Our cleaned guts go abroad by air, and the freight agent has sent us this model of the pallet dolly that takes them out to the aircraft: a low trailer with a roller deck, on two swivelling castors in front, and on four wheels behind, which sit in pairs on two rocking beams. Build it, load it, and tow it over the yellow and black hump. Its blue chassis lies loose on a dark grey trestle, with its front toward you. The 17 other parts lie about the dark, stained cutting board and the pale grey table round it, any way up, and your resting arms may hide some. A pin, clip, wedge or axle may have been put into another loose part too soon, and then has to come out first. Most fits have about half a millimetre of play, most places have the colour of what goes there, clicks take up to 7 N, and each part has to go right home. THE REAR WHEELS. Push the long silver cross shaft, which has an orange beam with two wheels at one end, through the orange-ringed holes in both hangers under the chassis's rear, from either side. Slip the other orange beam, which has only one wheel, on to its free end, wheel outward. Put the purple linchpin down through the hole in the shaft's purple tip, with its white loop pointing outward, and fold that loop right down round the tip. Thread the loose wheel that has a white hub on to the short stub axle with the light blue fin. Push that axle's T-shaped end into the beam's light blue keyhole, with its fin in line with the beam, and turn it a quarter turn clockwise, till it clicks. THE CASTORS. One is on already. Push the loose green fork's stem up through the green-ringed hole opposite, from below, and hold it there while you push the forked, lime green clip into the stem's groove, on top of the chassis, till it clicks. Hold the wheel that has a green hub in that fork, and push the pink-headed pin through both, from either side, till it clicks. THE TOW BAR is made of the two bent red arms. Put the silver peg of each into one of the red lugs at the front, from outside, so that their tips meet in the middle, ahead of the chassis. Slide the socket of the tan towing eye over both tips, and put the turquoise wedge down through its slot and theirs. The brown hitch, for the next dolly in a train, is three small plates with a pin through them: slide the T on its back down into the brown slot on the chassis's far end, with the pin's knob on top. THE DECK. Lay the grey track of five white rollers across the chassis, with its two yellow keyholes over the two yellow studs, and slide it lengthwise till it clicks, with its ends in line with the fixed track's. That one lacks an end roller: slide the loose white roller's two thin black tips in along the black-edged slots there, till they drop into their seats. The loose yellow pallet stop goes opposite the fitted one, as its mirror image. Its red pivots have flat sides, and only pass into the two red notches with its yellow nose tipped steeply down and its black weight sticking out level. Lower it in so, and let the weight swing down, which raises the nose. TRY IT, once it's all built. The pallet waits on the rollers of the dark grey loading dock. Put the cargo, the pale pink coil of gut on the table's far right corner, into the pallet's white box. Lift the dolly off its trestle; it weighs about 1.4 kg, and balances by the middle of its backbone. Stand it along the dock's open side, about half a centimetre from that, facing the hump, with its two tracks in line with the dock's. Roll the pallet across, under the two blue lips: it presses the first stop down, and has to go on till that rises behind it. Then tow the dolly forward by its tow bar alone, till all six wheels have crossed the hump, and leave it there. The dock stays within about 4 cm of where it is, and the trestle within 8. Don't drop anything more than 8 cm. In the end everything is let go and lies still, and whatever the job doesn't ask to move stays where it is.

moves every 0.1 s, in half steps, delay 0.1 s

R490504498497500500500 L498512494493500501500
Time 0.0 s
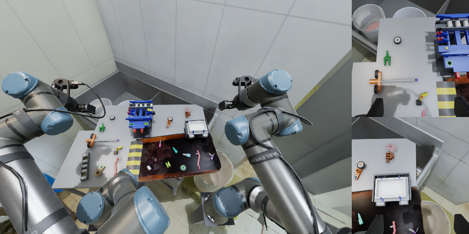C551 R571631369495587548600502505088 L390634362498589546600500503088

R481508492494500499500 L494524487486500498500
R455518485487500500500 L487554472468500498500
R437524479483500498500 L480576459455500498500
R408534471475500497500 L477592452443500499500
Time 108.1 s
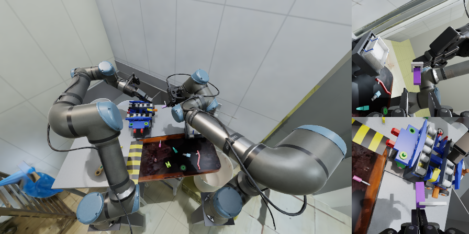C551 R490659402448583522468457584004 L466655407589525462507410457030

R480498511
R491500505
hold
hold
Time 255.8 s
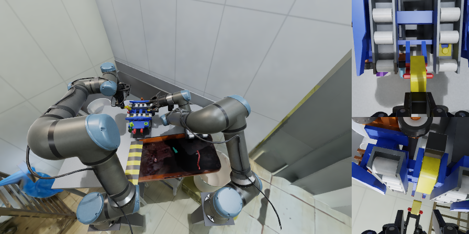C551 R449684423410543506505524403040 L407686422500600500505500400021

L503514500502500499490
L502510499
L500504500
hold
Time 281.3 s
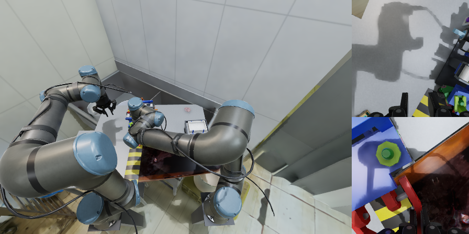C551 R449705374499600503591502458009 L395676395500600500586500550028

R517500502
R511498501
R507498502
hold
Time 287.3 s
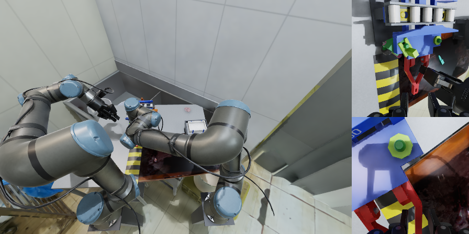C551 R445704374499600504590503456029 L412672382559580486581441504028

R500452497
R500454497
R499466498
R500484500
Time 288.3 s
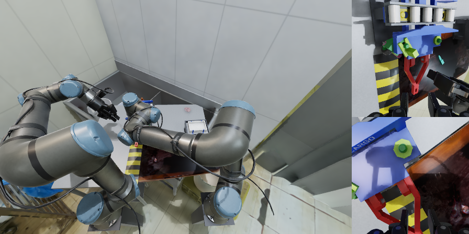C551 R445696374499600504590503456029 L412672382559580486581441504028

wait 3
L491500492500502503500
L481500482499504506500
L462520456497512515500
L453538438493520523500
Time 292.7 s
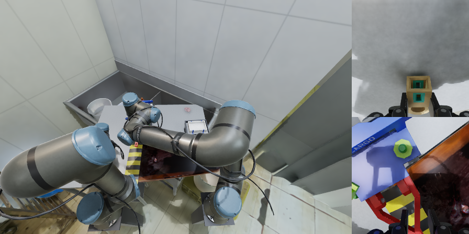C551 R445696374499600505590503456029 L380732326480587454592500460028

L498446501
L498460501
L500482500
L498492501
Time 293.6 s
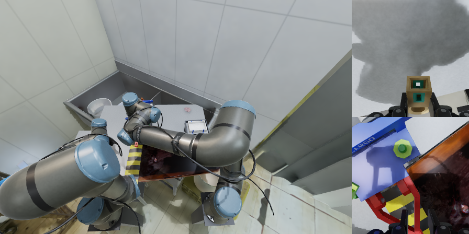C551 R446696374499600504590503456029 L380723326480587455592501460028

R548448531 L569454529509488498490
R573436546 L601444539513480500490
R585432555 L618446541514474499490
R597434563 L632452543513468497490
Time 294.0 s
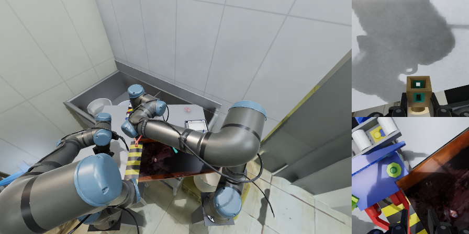C551 R455686380499600505590503456029 L394714332484589458595502468028

R599440566 L635456540512466496490
R592458560 L638466541505464496490
R582470555 L641472538502464496490
R556490535 L627490531497468497490
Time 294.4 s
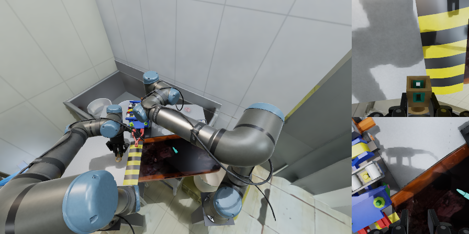C551 R474676392499600505590503456029 L422706340496592460600501493028

R538500526 L614500524499474498490
R516506510 L577512513497484500490
R508504507 L552514507499492498490
R500504500 L520510502
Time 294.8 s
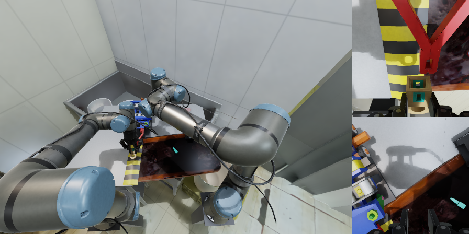C551 R479675395499600505590503456029 L437707343502591459600500504028

R502504499 L508504501
hold
hold
hold
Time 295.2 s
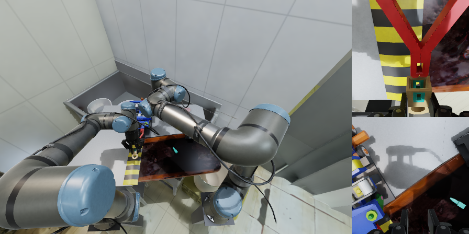C551 R479676395499600505590503456029 L439708343502591459600500505028

hold
L499498508
L499496518
L499496524
L498498522
L498498517
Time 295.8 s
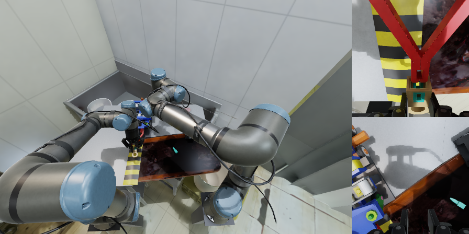C551 R479676395499600505590503456029 L439707347502591460600500505028

L498498517
L499498511
L500500510
L501500504
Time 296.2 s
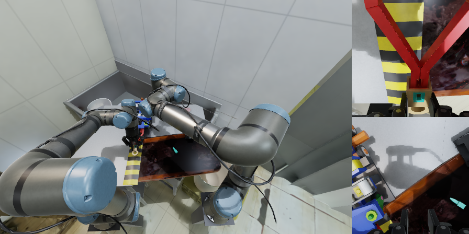C551 R479676395499600505590503456029 L439707349502591460600500505028

hold
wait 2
L499498506
L499498511
L498498517
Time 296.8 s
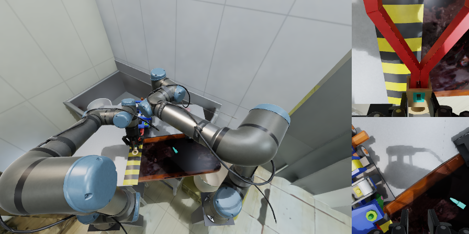C551 R479676395499600505590503456029 L439707350502591459600500505028

L498498520
L498498520
L498498517
L499500511
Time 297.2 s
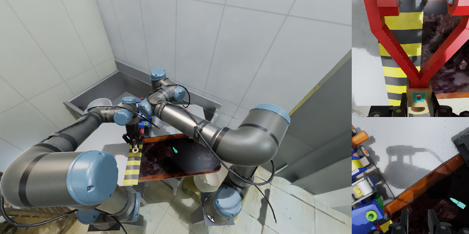C551 R479676395499600505590503456029 L439706353502591459600500505028

L499498508
L499498508
L499498508
L499500506
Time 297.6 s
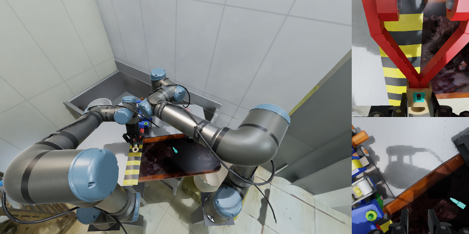C551 R479676395499600505590503456029 L439706354502591458600500505028

L499500506
L499498506
L499498506
L499498506
L499498506
L499498506
L499498506
L499498506
L499498506
L499498506
L499498506
L498500504
L498500501
L500500503503500500520
L500498503503500500520
L500498503503500500520
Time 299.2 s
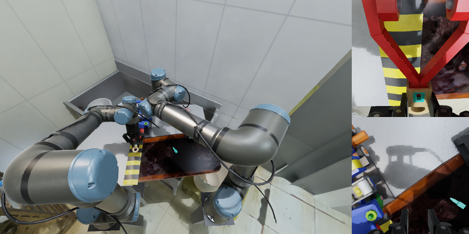C551 R479676395499600505590503456029 L439707354502591459600500505032

L499498498501500502513
L498492501
L499486506
L500470513
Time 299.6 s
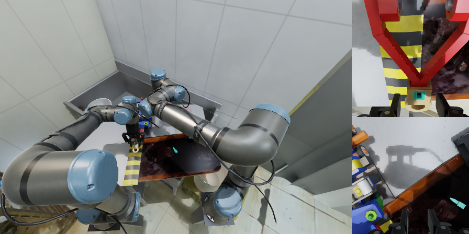C551 R479676395499600505590503456029 L438706354502592460600500505048

L499460518
L498462517
L500470513
L499486506
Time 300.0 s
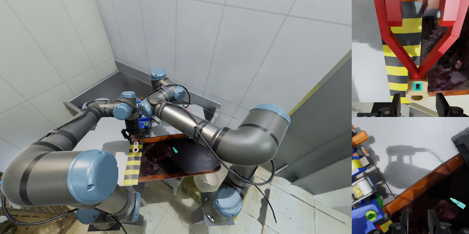C551 R479676395499600505590503456029 L438699357502592460600500505048

L500492503
hold
hold
R507500489500494500500
R517502479503490500500
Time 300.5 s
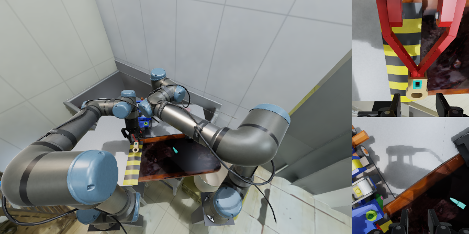C551 R479676395499600504590503456029 L438698357502592460600500505048

R534522452507472502500
R547544434511456501500
R560574416514436502500
R562588411516430500500
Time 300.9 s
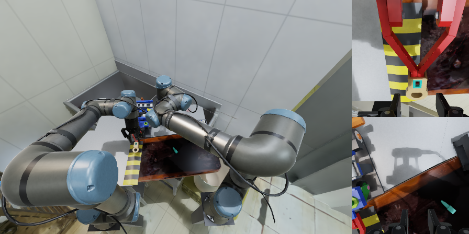C551 R487683384496599510598506480029 L438698357502592460600500505048

R564602410517428499512
R562604414519430498512
R560612418519434498511
R555614422516436497500
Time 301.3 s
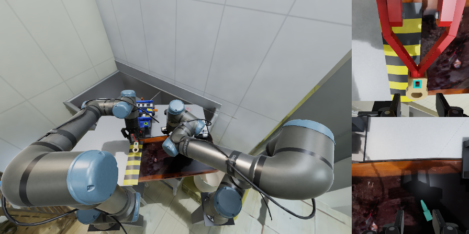C551 R499702368490598518596505526041 L438698357502592460600500505048

R547610434513450497500
R539602446510460497500
R524576466506478498500
R514554479503488497500
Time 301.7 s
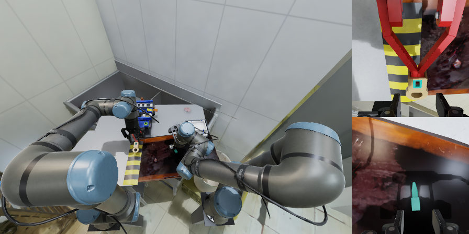C551 R506719358487597522587501549040 L438698357502592460600500505048

R505524493
R503510497
hold
hold
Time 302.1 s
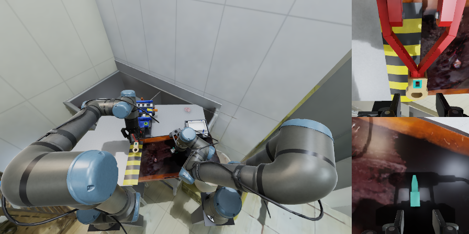C551 R508724357487597522585500552040 L438698357502592460600500505048

R497512503
R494522505500498500500
R490540510
R490552513498496501500
R492552512
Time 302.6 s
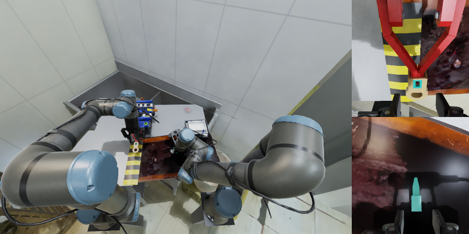C551 R506729358486597522585500553040 L438698357502592460600500505048

R493544508
R497526503
R498518501
R500508500
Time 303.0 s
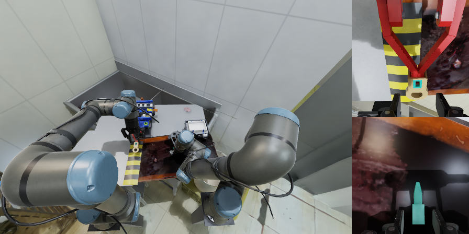C551 R505735359486597521584501554040 L438698357502592460600500505048

R500506500
R500502500500500500460
R500502500500500500460
R500502500500500500462
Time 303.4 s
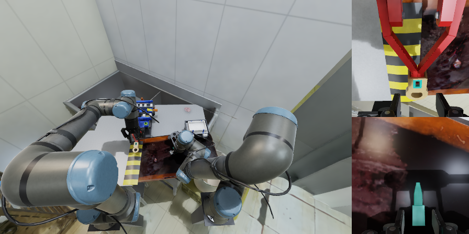C551 R505736360485597522584501554023 L438698357502592460600500505048

R502502499500500500478
R502502499500500500485
R502502499500500500485
R500500500500500500485
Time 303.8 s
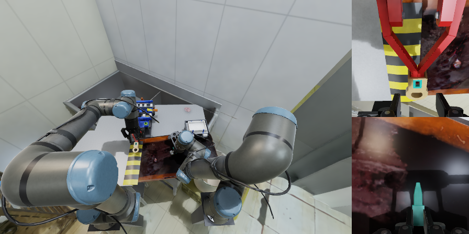C551 R505736360485596522584501554016 L438698357502592460600500505048

hold
R500490500
R500480500
R498456501
R498440501
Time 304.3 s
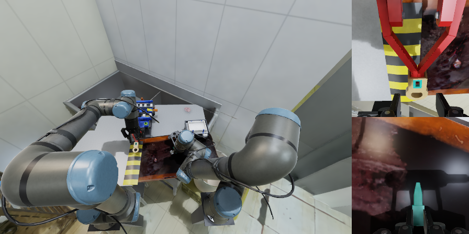C551 R505733359486597521584501554016 L438698357502592460600500505048

R497444503
R498460501
R497482503
R498490501
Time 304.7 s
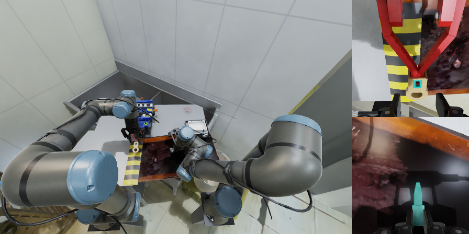C551 R505725359486597521584501554016 L438698357502592460600500505048

R497496503
R498496501
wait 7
R496490501500504503490 L500490503500498500500
R493480501498510507490 L501480504500494500500
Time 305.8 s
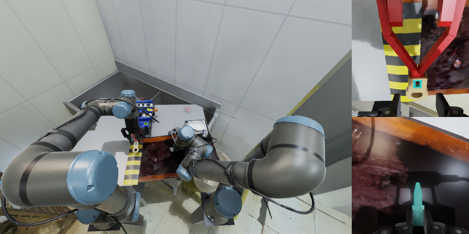C551 R505724360485596522584501554016 L438698357502592460600500505048

R479468499493530523490 L502450509500476500500
R468466498489546534490 L503426510501460502500
R449460497482566551490 L506398513498432504500
R441460496474574557490 L508386514495414504500
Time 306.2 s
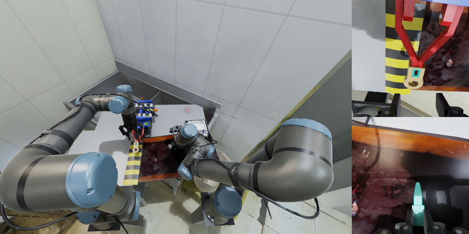C551 R500719360474594521592517535016 L439688359508592461597501523048

R429456495465576564490 L508396514493412503500
R427456495457574565490 L508414509493424503500
R424452495450568566490 L507448505494450502500
R421450494445566565490 L507466502496466501500
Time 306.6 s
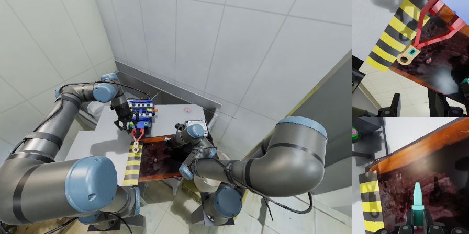C551 R487710359447583520581556483016 L440671361525590465574505567048

R417448492438558563490 L506488501497486500500
R413446493432554562490 L503494500500494500500
R408444494425544560490
R404444495421538561490
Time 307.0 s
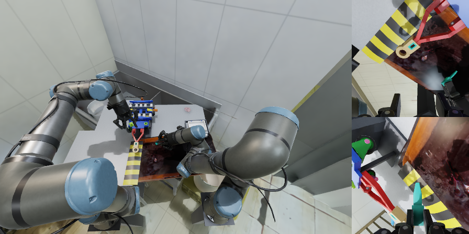C551 R471700358423563514540564434016 L441668361528590467567506574048

R395448494415528558490
R390454494413522555490
R393472494429510542490
R400488493446504528490
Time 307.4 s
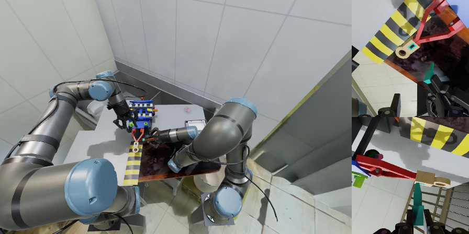C551 R452690357407535503507528404016 L441668361528590467567506574048

R428504496473500514490
R451508496487500506490
R480508498
R490504498
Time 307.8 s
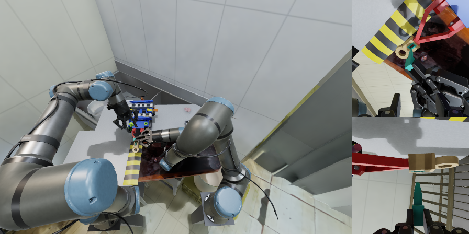C551 R439689357404526498505511401016 L441668361528590467567506574048

hold
hold
R500512500502500496490
R502520499507500492490
R504520499507500492490
